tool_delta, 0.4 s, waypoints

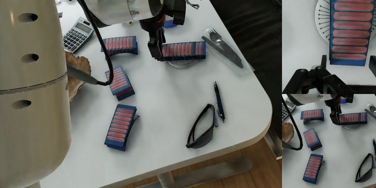R -113 683 669, 1 100 0, -13 0 -99, 70. Camera 717, -21 78 59, 97 25 0

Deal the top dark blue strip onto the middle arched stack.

R500500500500500500475
